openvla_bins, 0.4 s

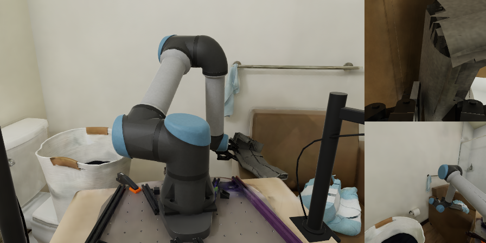R 263 167 1250, 86 51 -9, 44 -81 -39, 11. Camera 450, 0 -95 -31

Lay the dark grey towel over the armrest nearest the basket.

128 128 128 128 128 128 0
